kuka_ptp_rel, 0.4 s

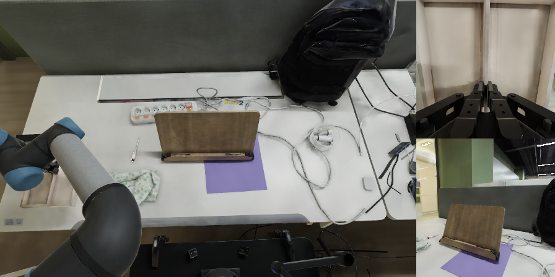R joints -135 -51 72 -112 -90 45, 428 611 158, 0 0 -100, 0 -100 0, 5. Camera 152 40 1021, 41 -2 -91, -4 -100 0

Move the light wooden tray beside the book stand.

PTP_REL {A1 0.02, A2 3.61, A3 1.54, A4 -5.15, A5 0.00, A6 0.02}
GRIP(0.0)
